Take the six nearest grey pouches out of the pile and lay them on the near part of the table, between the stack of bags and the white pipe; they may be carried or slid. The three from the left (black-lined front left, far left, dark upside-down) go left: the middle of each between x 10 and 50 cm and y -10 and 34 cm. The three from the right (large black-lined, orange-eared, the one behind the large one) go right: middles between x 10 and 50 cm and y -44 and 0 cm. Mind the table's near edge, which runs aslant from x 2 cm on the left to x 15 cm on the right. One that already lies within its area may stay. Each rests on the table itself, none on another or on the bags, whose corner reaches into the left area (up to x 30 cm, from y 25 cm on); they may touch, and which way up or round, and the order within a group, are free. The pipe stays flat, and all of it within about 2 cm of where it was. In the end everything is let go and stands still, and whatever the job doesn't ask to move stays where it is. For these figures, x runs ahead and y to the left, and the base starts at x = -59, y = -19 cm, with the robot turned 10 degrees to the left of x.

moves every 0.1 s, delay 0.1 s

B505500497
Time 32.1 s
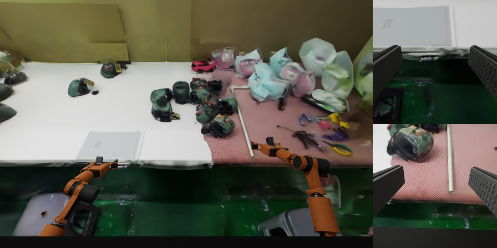C547 R597689396498566575600500502073e603649257 L398705376497568573600504501074e396651238 E500547

R500502499 L502499501 B510499494
R500502499 L501499502 B515498492
B518498492
B520497490
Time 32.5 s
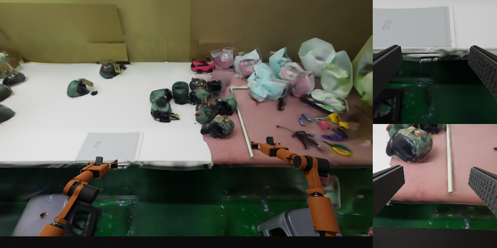C547 R597689396498566575600500502073e603649257 L398705376497568574600504501074e396651238 E500547

B520497490
B520496490
B520496490
B520496490
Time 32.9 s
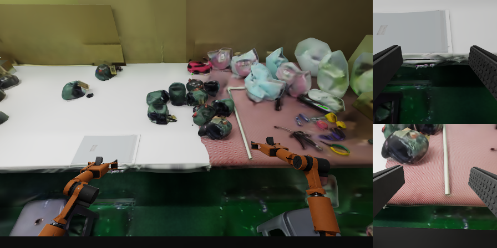C547 R597689396498566575600500502073e603649257 L398705376497568574600504501074e396651238 E500547

B520496490
B520497489
B520497489
B520497490
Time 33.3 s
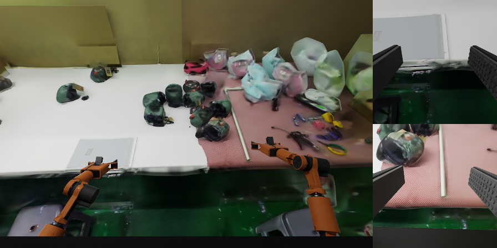C547 R597689396498566575600500502073e603649257 L398705377497568574600504501074e396651238 E500547

B520496490
B520496490
B520496490
B520496490
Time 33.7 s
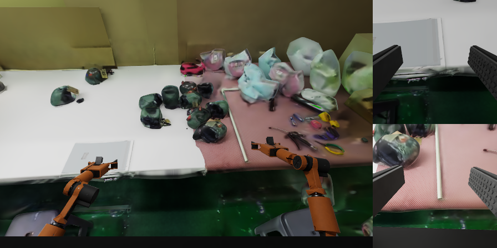C547 R597689396498566575600500502073e603649257 L398705377497568574600504501074e396651238 E500547

B520496489
B520496490
B520497490
B520497489
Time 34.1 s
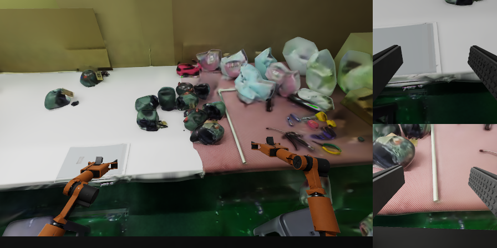C547 R597689396498566575600500502073e603649257 L398705377497568574600504501074e396651238 E500547

B520497490
B520496490
B520496490
B520496490
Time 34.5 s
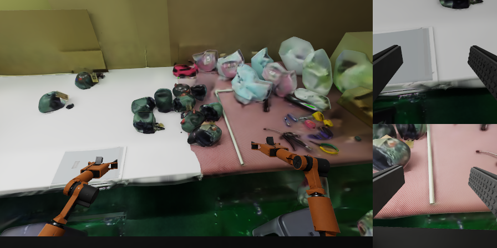C547 R597690396498566575600500502073e603649257 L398705377497568574600504501074e396651238 E500547

B520496489
B521496489
B520497490
B521497490
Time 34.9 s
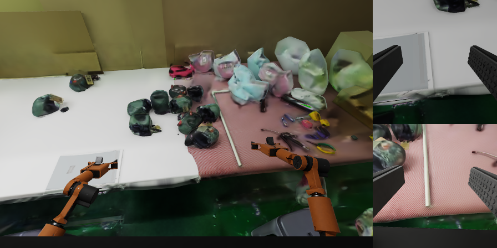C547 R597690396498566575600500502073e603649257 L398705377497568574600504501074e396651238 E500547

B520497490
B520496490
B520496490
B520496490
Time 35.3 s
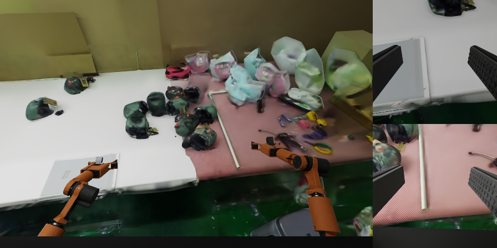C547 R597690396498566575600500502073e603649257 L398705377497568574600504501074e396651238 E500547

B520496489
B520497489
B521497490
B521497490
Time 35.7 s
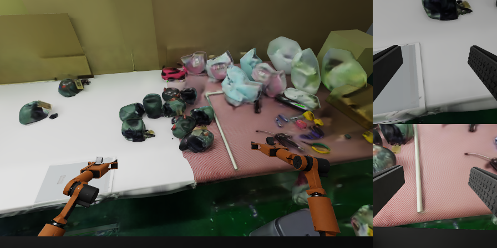C547 R597690396498566575600500502073e603649257 L398705377497568574600504501074e396651238 E500547

B521496490
B520496490
B520496490
B520497490
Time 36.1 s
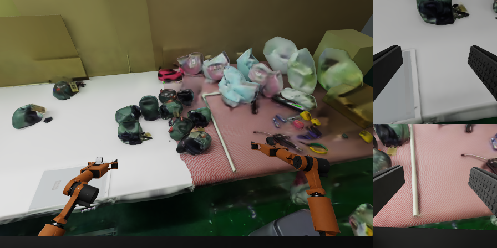C547 R597690396498566575600500502073e603649257 L398705377497568574600504501074e396651238 E500547

B520497490
B520497489
B520496489
B520496489
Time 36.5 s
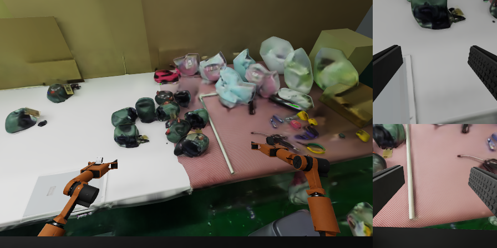C547 R597690396498566575600500502073e603649257 L398705377497568574600504501074e396651238 E500547

B520496490
B520497490
B521497490
B521497490
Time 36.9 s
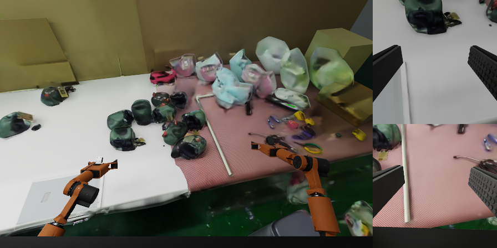C547 R597690396498566575600500502073e603649257 L398705377497568574600504501074e396651238 E500547

B521497490
B520496490
B520496490
B520496490
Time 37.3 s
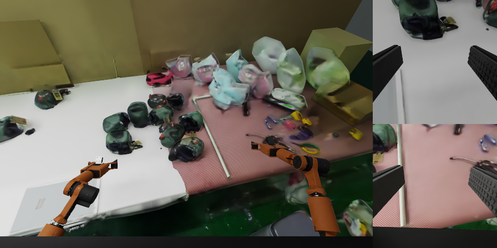C547 R597690396498566575600500502073e603649257 L398705377497568574600504501074e396651238 E500547

B520497490
B520497490
B521497489
B521497490
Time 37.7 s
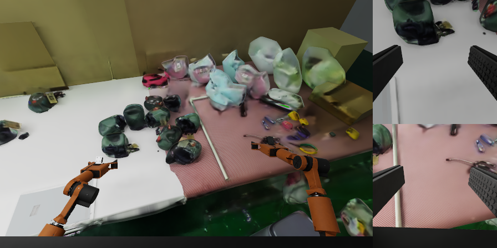C547 R597690396498566575600500502073e603649257 L398705377497568574600504501074e396651238 E500547

B521497490
B520496490
B520496490
B520496489
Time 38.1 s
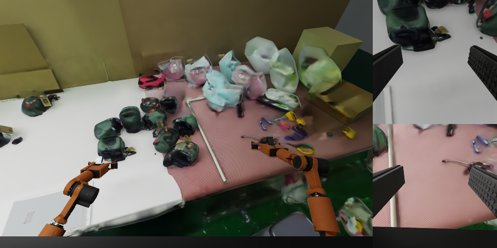C547 R597690396498566575600500502073e603649257 L398705377497568574600504501074e396651238 E500547

B520497489
B521497490
B521497490
B521497490
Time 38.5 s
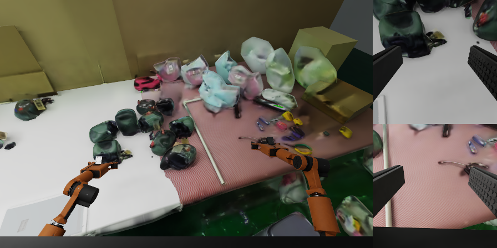C547 R597690396498566575600500502073e603649257 L398705377497568574600504501074e396651238 E500547

B520497490
B520497490
B520497490
B520496489
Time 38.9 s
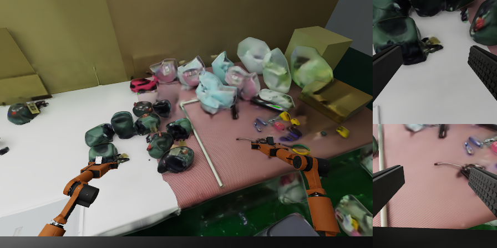C547 R597690396498566575600500502073e603649257 L398705377497568574600504501074e396651238 E500547

B521496490
B521496490
B521497490
B520497490
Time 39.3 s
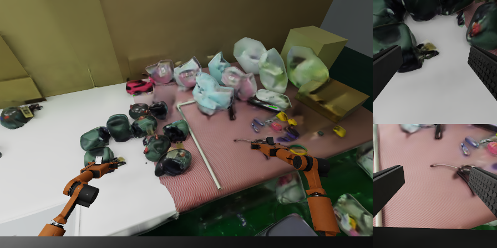C547 R597690396498566575600500502073e603649257 L398705377497568574600504501074e396651238 E500547

B520497490
B520497489
B520497489
B521497489
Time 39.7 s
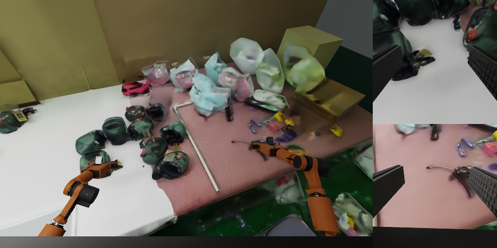C547 R597690396498566575600500502073e603649257 L398705377497568574600504501074e396651238 E500547

B521497490
B521497490
B521497490
B520497490
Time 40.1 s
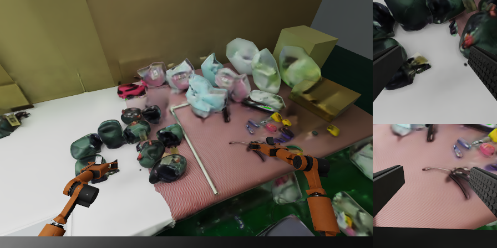C547 R597690396498566575600500502073e603649257 L398705377497568574600504501074e396651238 E500547

B520497490
B520497490
B520497490
B521497490
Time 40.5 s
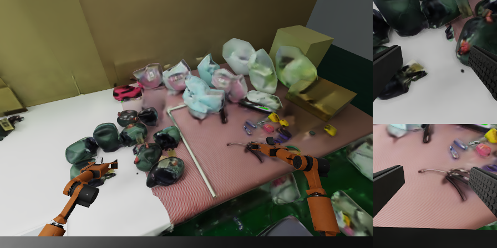C547 R597690396498566575600500502073e603649257 L398705377497568574600504501074e396651238 E500547

B521497490
B521496489
B521496490
B520497490
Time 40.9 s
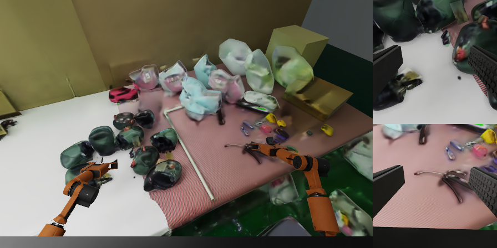C547 R597690396498566575600500502073e603649257 L398705377497568574600504501074e396651238 E500547

B520497490
B520497490
B520497489
B521497489
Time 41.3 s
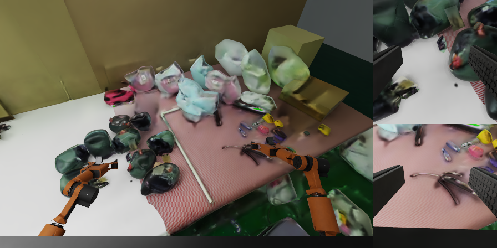C547 R597690396498566575600500502073e603649257 L398705377497568574600504501074e396651238 E500547

B521497490
B521497490
B521497490
B521497490
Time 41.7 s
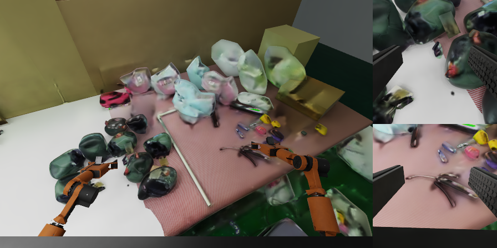C547 R597690396498566575600500502073e603649257 L398705377497568574600504501074e396651238 E500547

B520497490
B520497490
B520497490
B521497489
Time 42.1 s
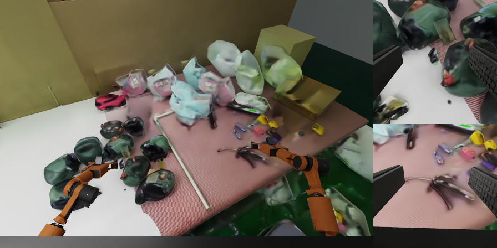C547 R597690396498566575600500502073e603649257 L398705377497568574600504501074e396651238 E500547

B521497489
B521497490
B521497490
B520497490
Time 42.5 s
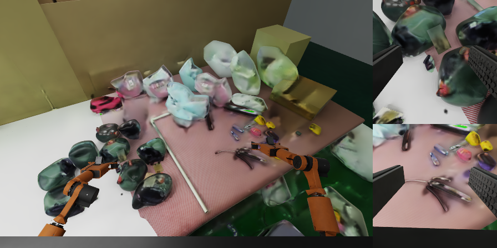C547 R597690396498566575600500502073e603649257 L398705377497568574600504501074e396651238 E500547

B520497490
B520497490
B521497490
B521497490
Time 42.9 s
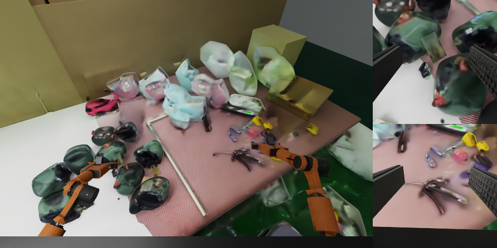C547 R597690396498566575600500502073e603649257 L398705377497568574600504501074e396651238 E500547

B521497489
B521497489
B521497490
B520497490
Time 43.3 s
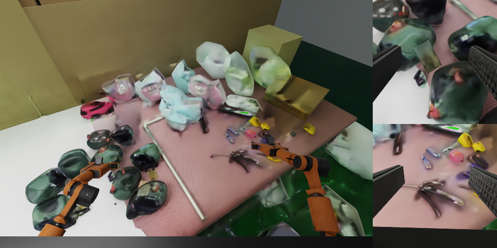C547 R597690396498566575600500502073e603649257 L398705377497568574600504501074e396651238 E500547

B520497490
B520497490
B521497490
B521497490
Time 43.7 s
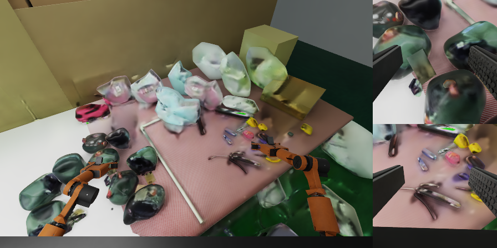C547 R597690396498566575600500502073e603649257 L398705377497568574600504501074e396651238 E500547

B521498490
B521498490
B521498489
B521497489
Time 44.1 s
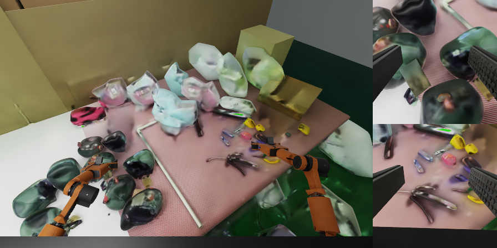C547 R597690396498566575600500502073e603649257 L398705377497568574600504501074e396651238 E500547

B520497490
B520497490
B520497490
B521497490
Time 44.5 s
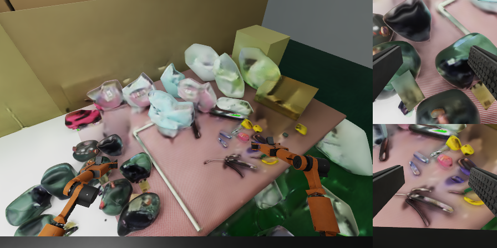C547 R597690396498566575600500502073e603649257 L398705377497568574600504501074e396651238 E500547

B521497490
B521497490
B521497489
B521497489
